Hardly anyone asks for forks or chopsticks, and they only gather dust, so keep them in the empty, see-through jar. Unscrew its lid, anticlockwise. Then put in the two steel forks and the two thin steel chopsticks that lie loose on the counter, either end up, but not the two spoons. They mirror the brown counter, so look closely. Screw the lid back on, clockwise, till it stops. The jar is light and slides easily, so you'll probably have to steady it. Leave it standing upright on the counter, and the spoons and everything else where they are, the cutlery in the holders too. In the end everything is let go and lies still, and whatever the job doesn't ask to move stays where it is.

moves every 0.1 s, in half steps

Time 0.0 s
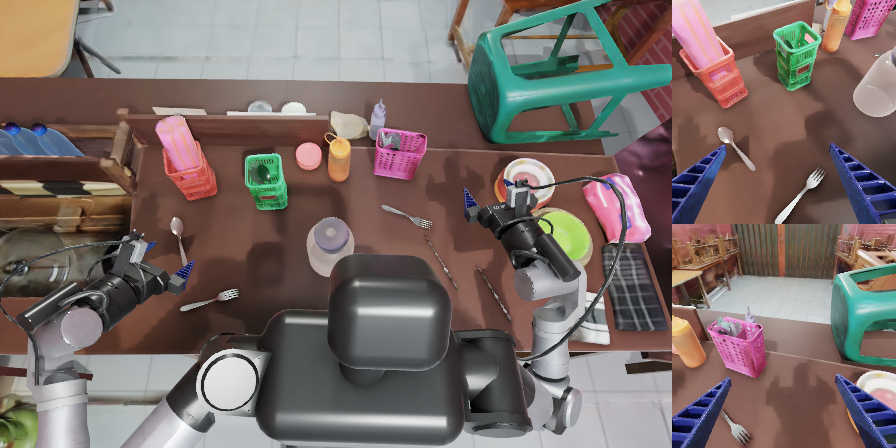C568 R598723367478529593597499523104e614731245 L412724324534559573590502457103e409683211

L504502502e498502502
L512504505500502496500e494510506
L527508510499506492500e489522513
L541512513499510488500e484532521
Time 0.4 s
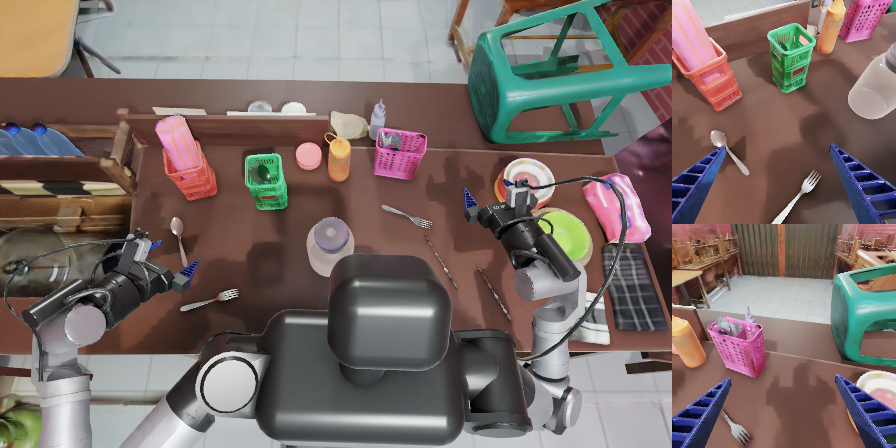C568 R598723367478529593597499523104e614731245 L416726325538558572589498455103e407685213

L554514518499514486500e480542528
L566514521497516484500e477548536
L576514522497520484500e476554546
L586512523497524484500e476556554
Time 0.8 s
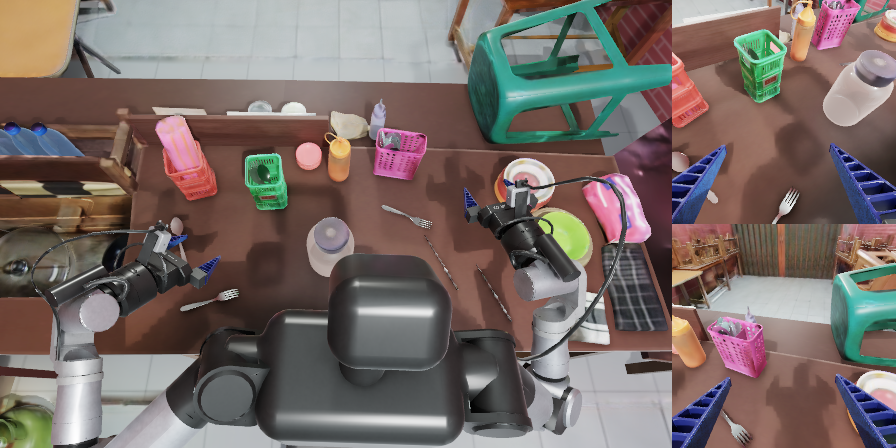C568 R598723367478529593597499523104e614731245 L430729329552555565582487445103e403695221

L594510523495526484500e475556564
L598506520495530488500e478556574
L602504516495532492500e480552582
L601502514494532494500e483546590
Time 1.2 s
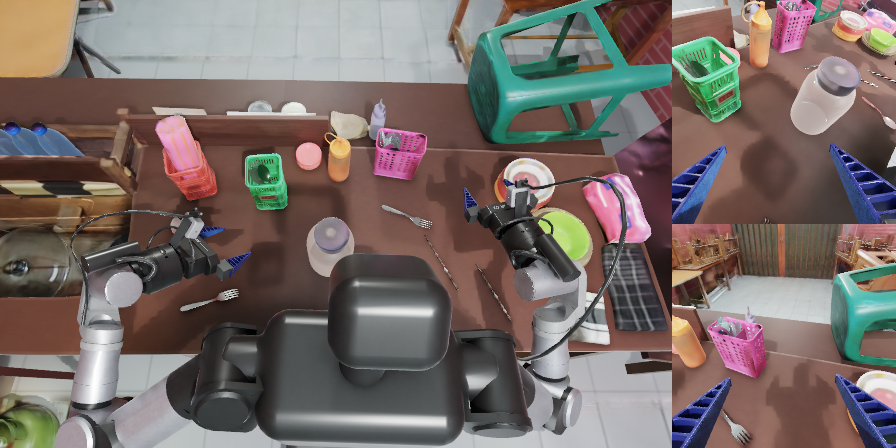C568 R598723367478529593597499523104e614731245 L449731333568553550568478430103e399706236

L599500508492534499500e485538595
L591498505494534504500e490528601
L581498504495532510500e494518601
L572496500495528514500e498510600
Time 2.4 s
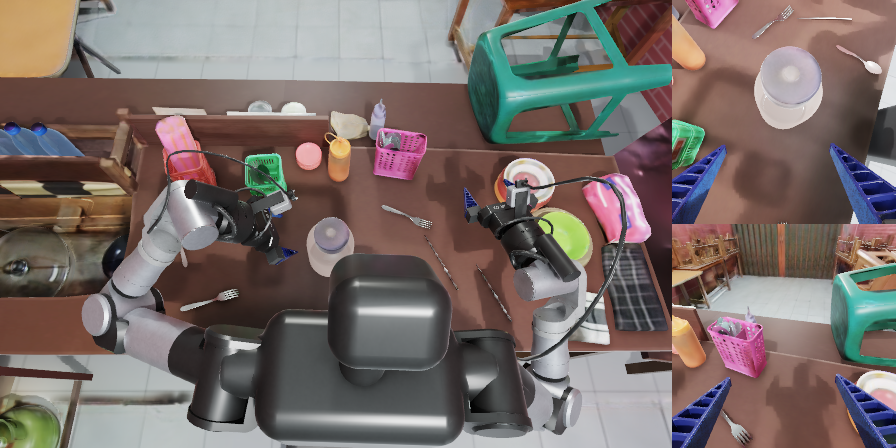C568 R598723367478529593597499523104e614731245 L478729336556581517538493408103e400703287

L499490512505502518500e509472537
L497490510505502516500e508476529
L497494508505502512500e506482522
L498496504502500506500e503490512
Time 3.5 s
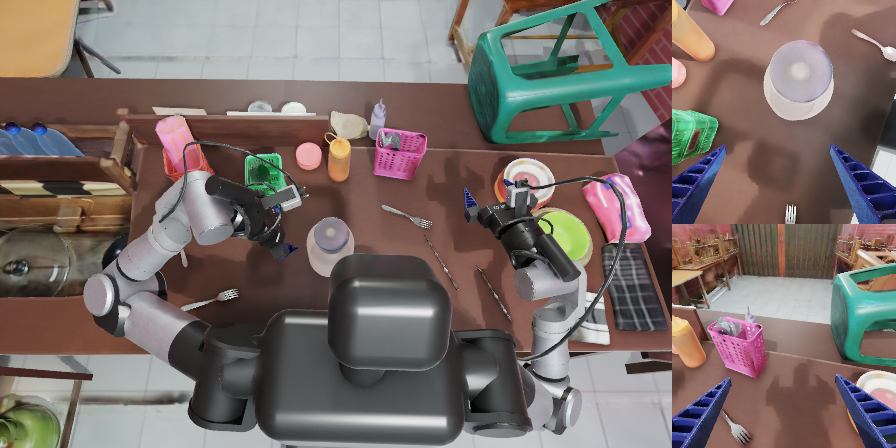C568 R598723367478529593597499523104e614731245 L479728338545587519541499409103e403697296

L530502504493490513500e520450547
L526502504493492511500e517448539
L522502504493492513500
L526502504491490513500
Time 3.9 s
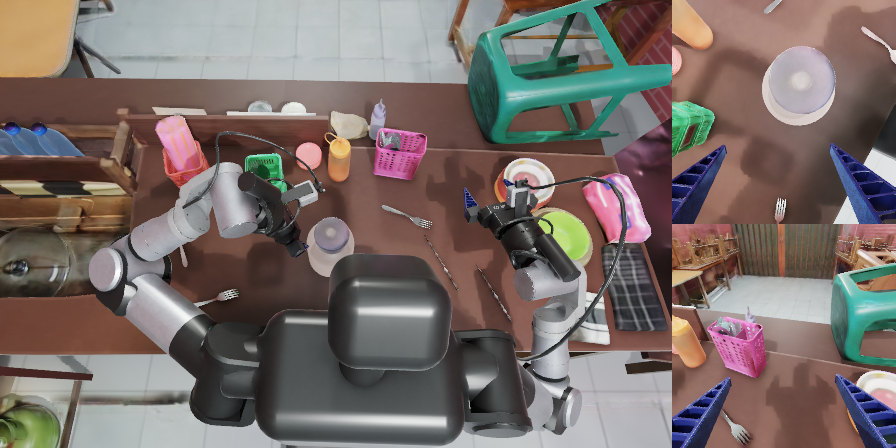C568 R598723367478529593597499523104e614731245 L484729339535592517548498412103e408689305

L530502504491490513500
L526502504493490513500e533456538
L526502504493490513500e533448532
L525502506491490513500
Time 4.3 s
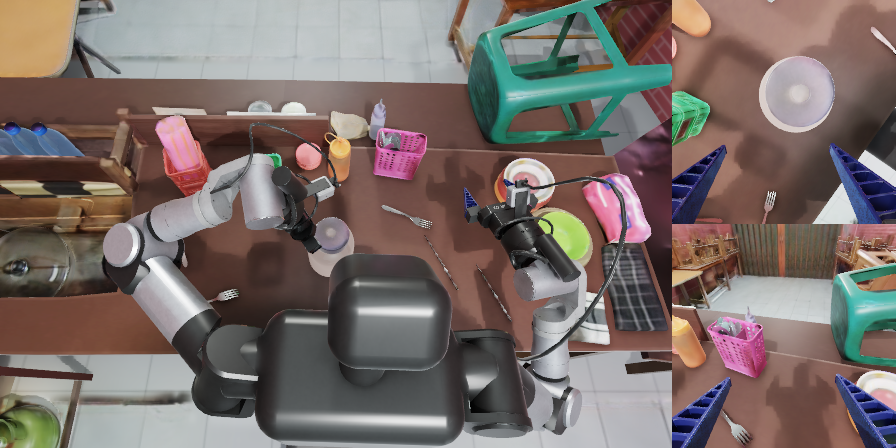C568 R598723367478529593597499523104e614731245 L489729339525596514555498416103e416682313

L528504502491490513500
L526502502491490511500e544466529
L524502504493492511500e538458521
L521500506495490510500
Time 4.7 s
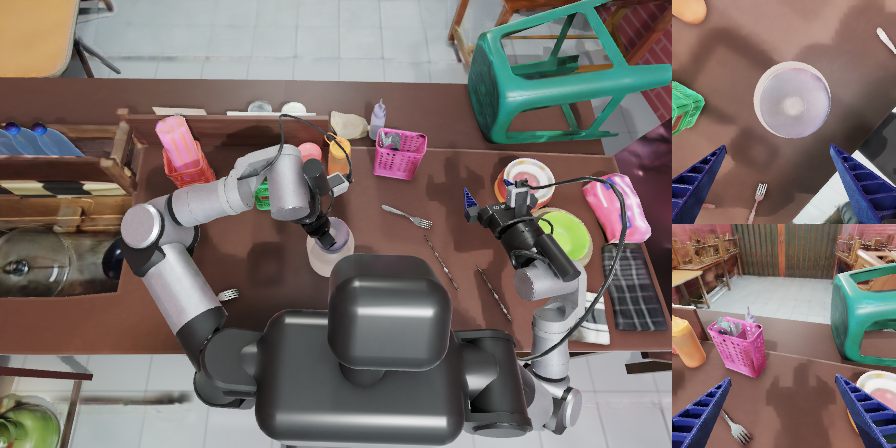C568 R598723367478529593597499523104e614731245 L494730340516598510561498420103e425677319

L520502502495492508500
L518502501494494506500
L516502501494494506500e525462508
L514502501494494506500e522454504
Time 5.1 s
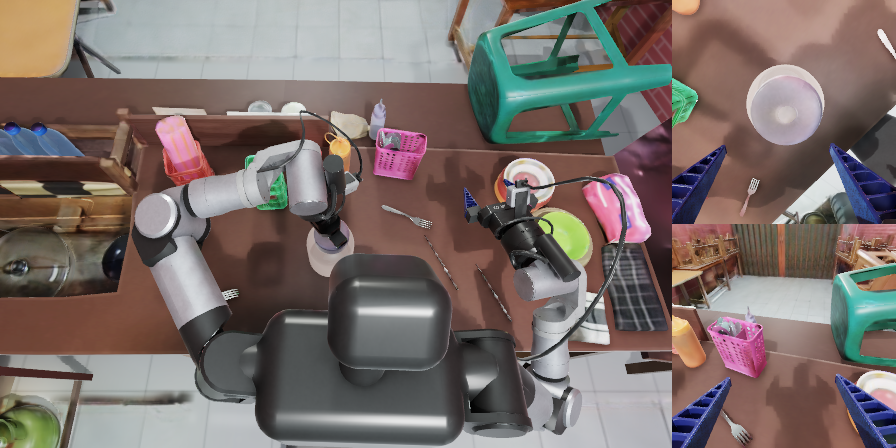C568 R598723367478529593597499523104e614731245 L498730340511599506564498423103e432673322

L507498508498494506500
L510500503496496504500
L512502501496496504500
L512502501496496504500e518472501
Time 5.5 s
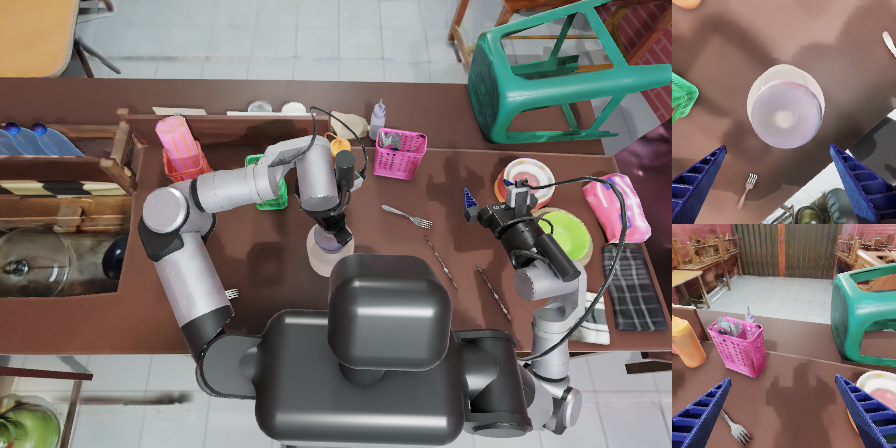C568 R598723367478529593597499523104e614731245 L500731340507600504566498425103e435670323

L510500501e516466499
L504498504498496504500
L506502502
L508502501498498502500
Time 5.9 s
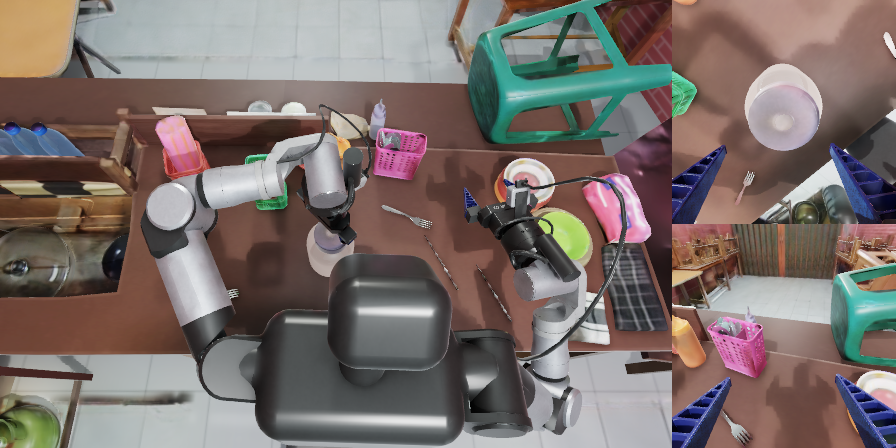C568 R598723367478529593597499523104e614731245 L501731340505600503568499427103e438666323

L508500501498498502500e514478499
L508500501498496504500e516474499
L506500504
L508502499496498502500
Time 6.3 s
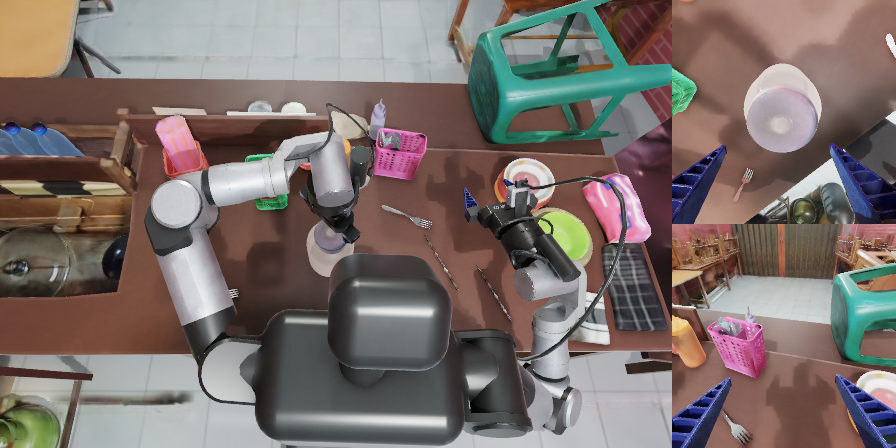C568 R598723367478529593597499523104e614731245 L502731340503600502569500428103e441663323

L508500499496498502500
L506500502498496502500e516482499
L508500501498496502500e516480497
L506500504498498504500
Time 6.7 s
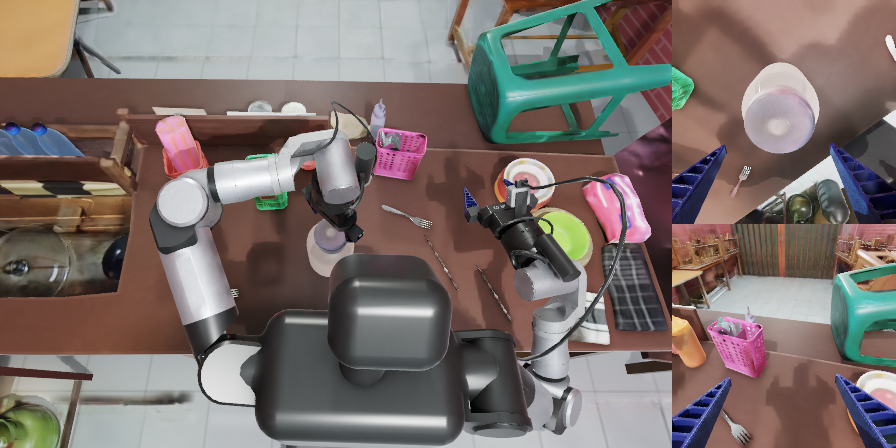C568 R598723367478529593597499523104e614731245 L503731341501600501571500429103e444660324

L506500500
hold
hold
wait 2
R496500500e500500502
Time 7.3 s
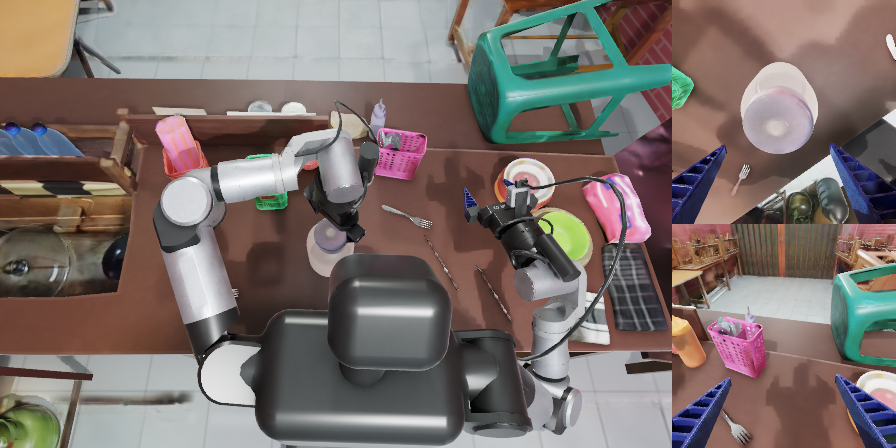C568 R598723367478529593597499523104e614731245 L504731341500600500571500429103e445660324

R488502503498498506500e500500504
R472504504495496514500e503500510
R460508507492496523500e505498516
R446510508490492529500e506498520
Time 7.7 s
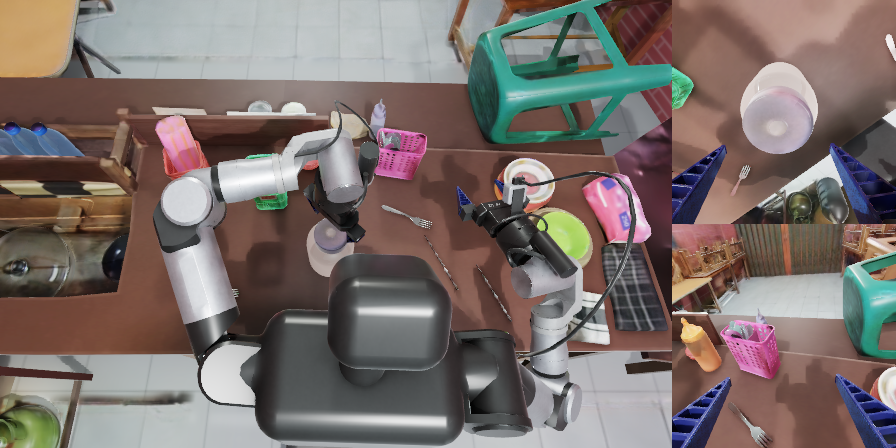C568 R591724368472529591596513525104e615731248 L504731341500600500571500429103e445660324

R437512509487492533500e506498524
R430512507483492537500e506498528
R418512504481490542500e506496530
R414514501475490544500e508494531
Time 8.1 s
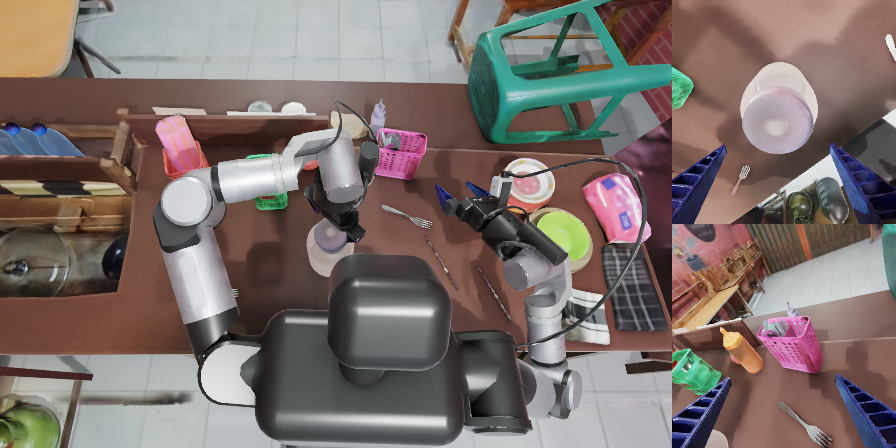C568 R576726369458531585586543527104e616731253 L504731341500600500571500429103e445660324

R407514497472488546500e509494535
R405514491466488547500e507492540
R407516487462490547500e507492540
R406516481457490545500e507490540
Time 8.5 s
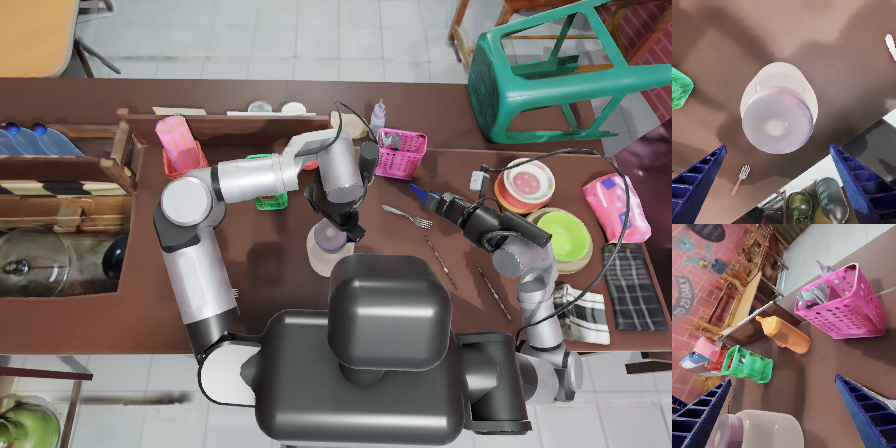C568 R556729367441534573563576516104e618729260 L504731341500600500571500429103e445660324

R408518477451492544500e507488542
R412516473447492542500e507486542
R415518469445492538500e507484540
R423520466443496537500e507482540
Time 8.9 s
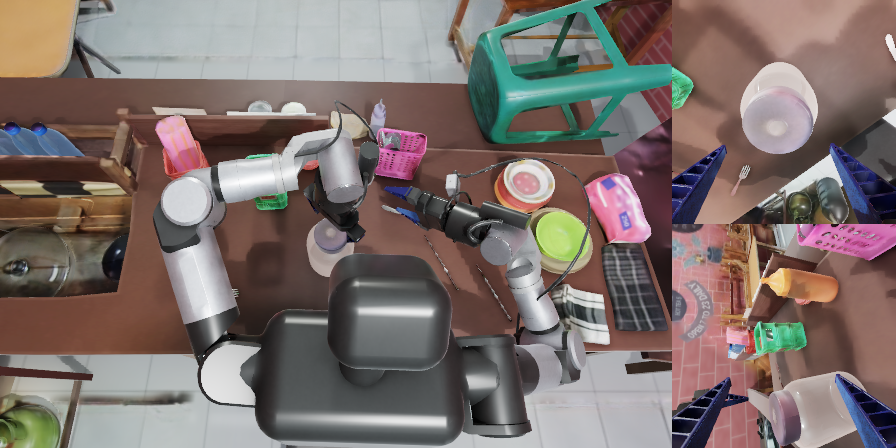C568 R538732360426538555536592484104e619726269 L504731341500600500571500429103e445660324

R429518463440498533500e505482536
R437520461438498529500e505482538
R445518460436498525500e505480538
R453520462435502519500e505478536
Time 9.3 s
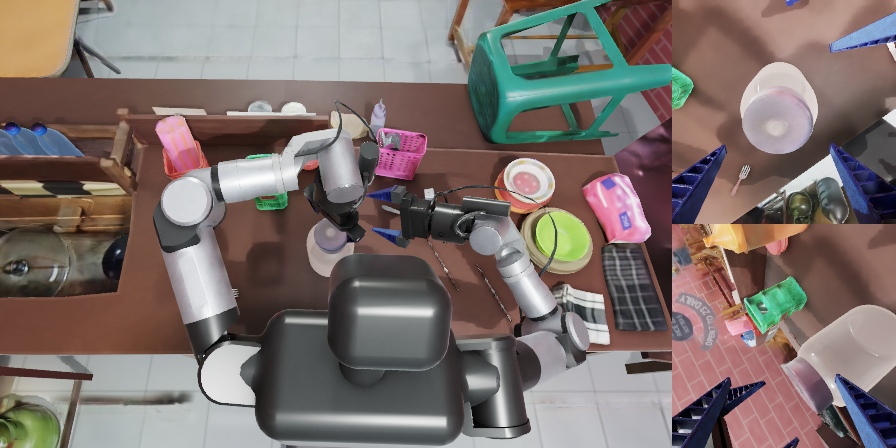C568 R526736352417543536517580443104e620722276 L504731341500600500571500429103e445660324

R459520465437502515500e503478534
R465520467441504513500e502480530
R472520470443506511500e504480526
R476518472444506508500e504480524
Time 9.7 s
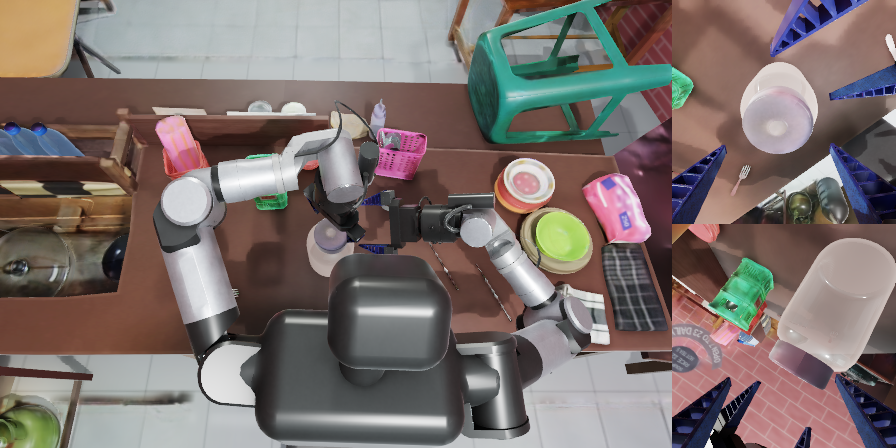C568 R518739345414547519507549413104e621718282 L504731341500600500571500429103e445660324

R484518475448508504500e502480522
R488516479452508502500e504482520
R491512483458508503500e501482518
R493512489464508501500e501484516
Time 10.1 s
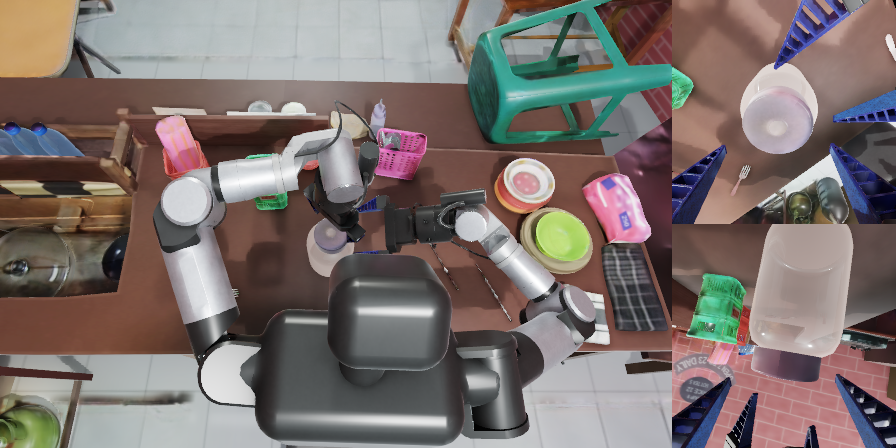C568 R516742341413549508501517401104e621715286 L504731341500600500571500429103e445660324

R495512490468506499500e501488514
R497508492476506500500e501490510
R500508494482504499500e502492506
R500504496490502499500e500496504
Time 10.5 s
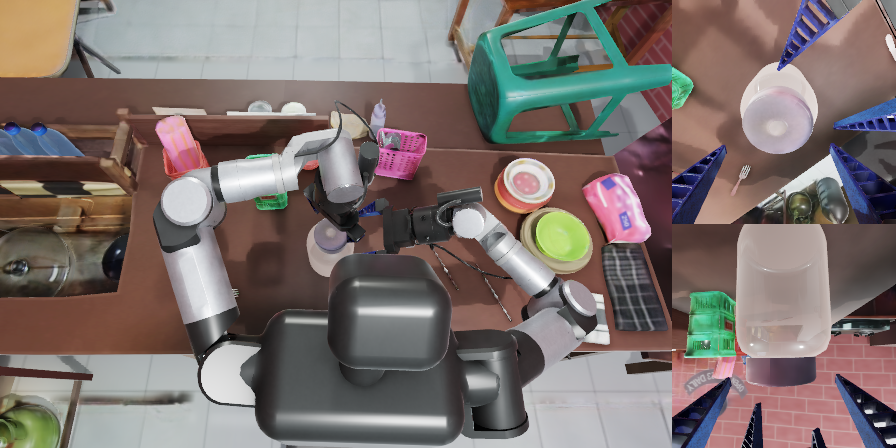C568 R515743339413550503497501400104e621713287 L504731341500600500571500429103e445660324

Re500498502
hold
hold
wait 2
R496506500 L498512500
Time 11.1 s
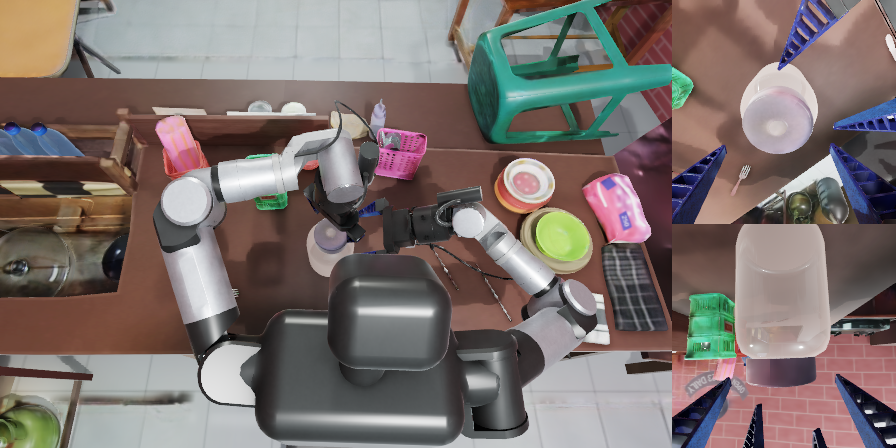C568 R515743339414550503497500400104e621713288 L504731341500600500571500429103e445661324

R490510501 L498524500
R488512501 L494532496
R488512501 L496532496
R488512501 L496530496
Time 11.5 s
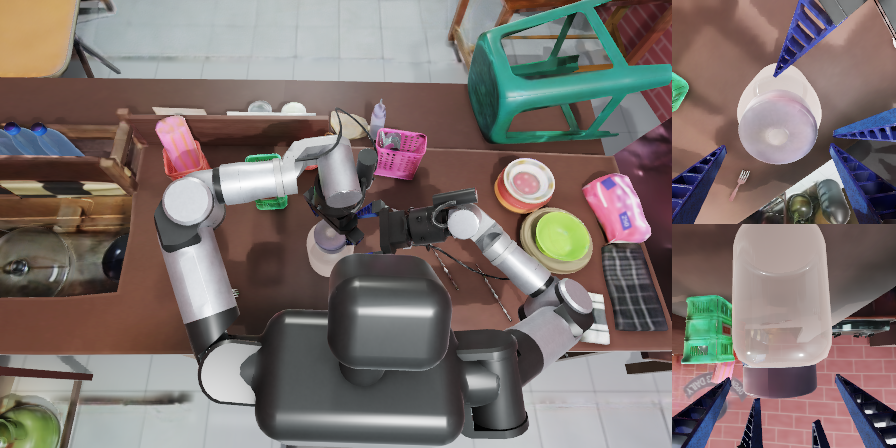C568 R513746339414551502497500400104e620714288 L504736340500600500571500429103e444663324

R484514501 L496530498
R482516503 L498532498
R482518501 L498532498
R482518501 L498532496
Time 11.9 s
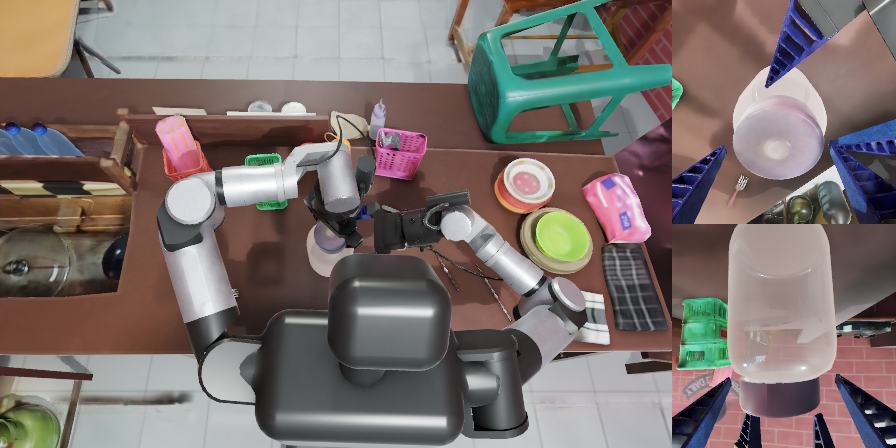C568 R510749339414551502497500400104e618716289 L503742341500600500571500429103e444665325

R484516501 L498528496
R486514503 L500524496
R488512503 L500518498
R492506503 L498512498
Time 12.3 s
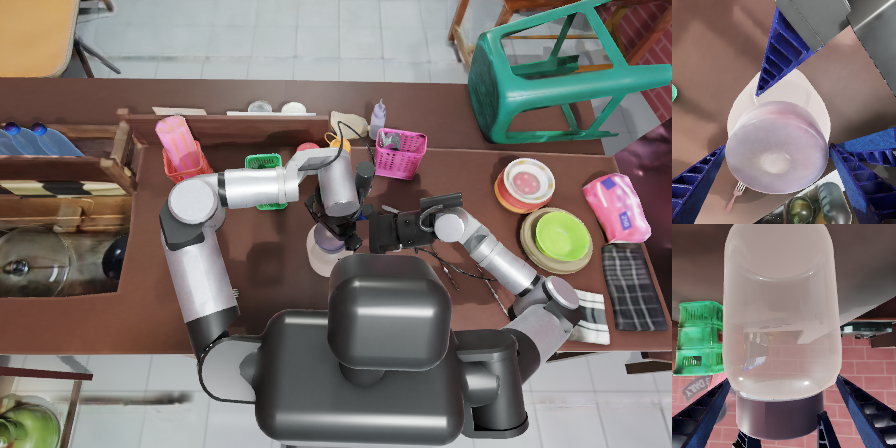C568 R507751339414550502497500400104e616718290 L503746340500600500571500429103e444667325

R496502502 L498506500
L500502500500498500469
L500502500500498500469
L500502500500500500481
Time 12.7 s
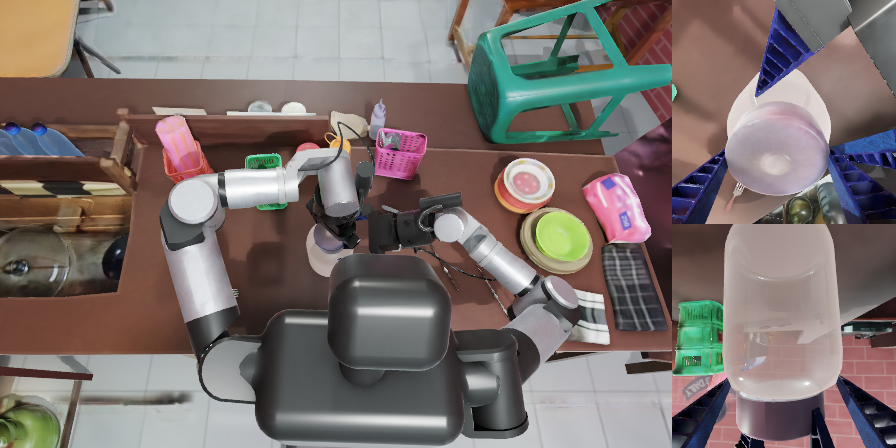C568 R507751339414550502497500400104e616718290 L503746340500600500571500430089e444667325

L500502500500500500483
L500502498500500500483
L500502498500500500484
R500502500500500500484
R500502500500500500484
R500502500500500500485
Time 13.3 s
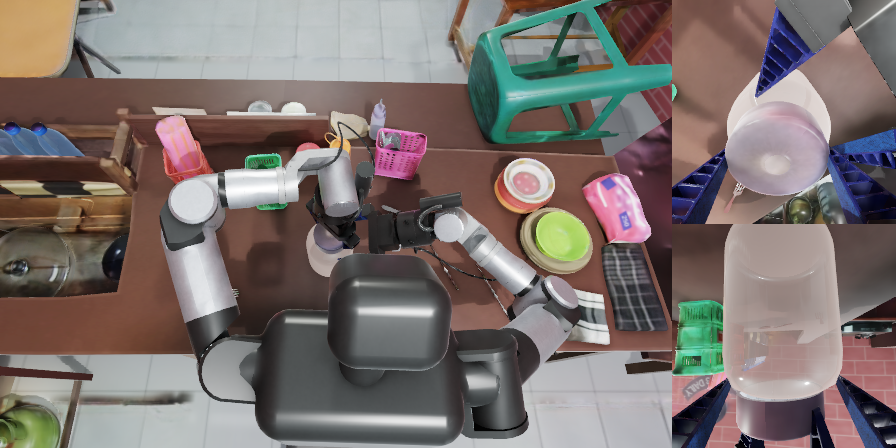C568 R507751339414550502497500400103e616718290 L503746340500600500571500430089e444667325

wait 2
L500502500500488500490
L500500500500476500490
L500500500500466498490
L502502500500460498490
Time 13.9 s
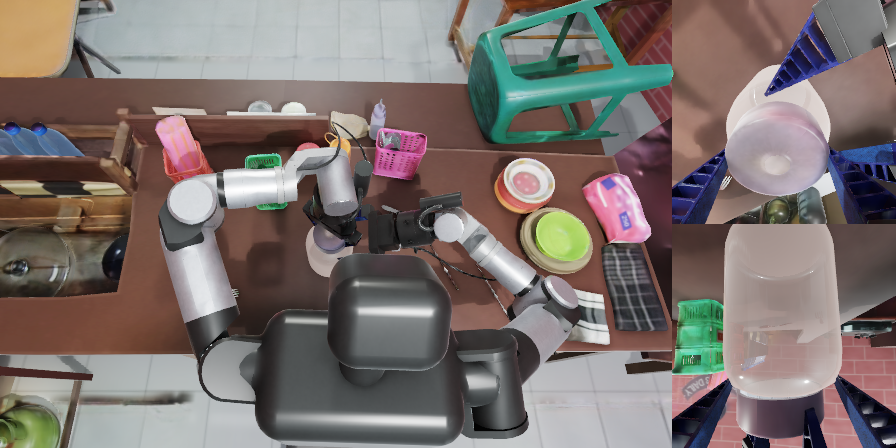C568 R507751339413550502497500400100e616718290 L503746340500600500583501445089e443667325

R500504502500502500488 L502500498500442500490
R500504500500502500489 L504500498500426498490
R502506500500500500489 L504502498500410498490
R502506500 L506500496500400498490
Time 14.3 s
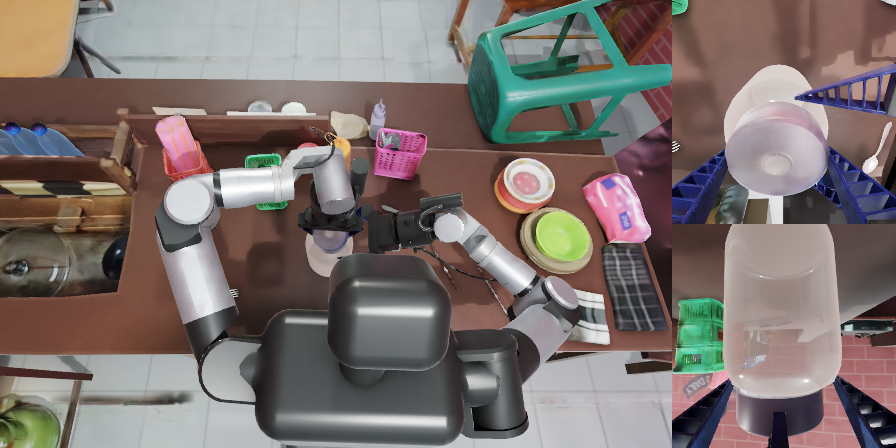C568 R507751339413550503497500400098e616718290 L502746341499600501600501503089e442666325

R502506500 L508500495500396498490
R502506500 L508500495500396496490
R502506500 L508500495500414496490e488506499
R502506500 L510500497500428496490e492508499
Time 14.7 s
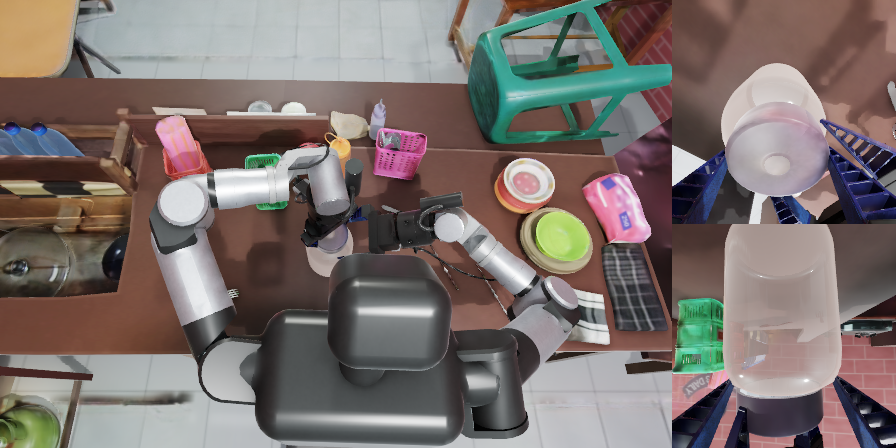C568 R507751339413549502497500400098e616718290 L502746341498600500573501568089e440665324

R502506500500500498514 L510500497500462496490
R502506500500500498506 L512500497500492496490
R502506500500500498505 L512500497
R500504498 L506500498
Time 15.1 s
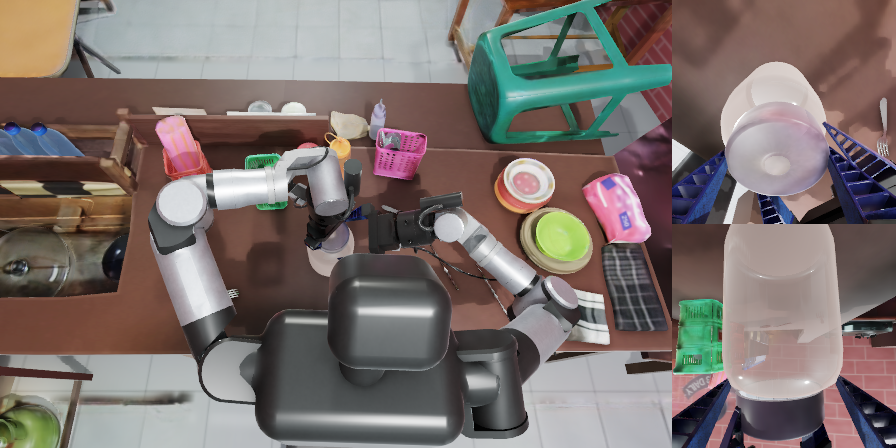C568 R507751340413550503497500400103e616718290 L502746341499600500566500575089e440665324

R500504498 L506500498
R500504498 L506500498
R510486497 L506490498
R520470498 L506478498
